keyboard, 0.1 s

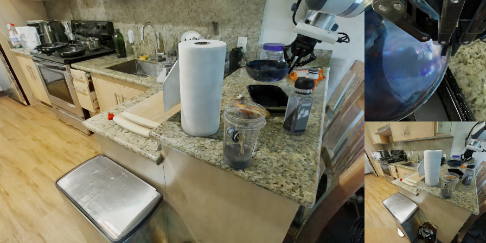R 444 250 803, -23 97 10, 84 25 -48, 7. Camera 378, -1 52 85, 100 2 0

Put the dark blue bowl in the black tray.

> a2 f4 s8 q1 x7
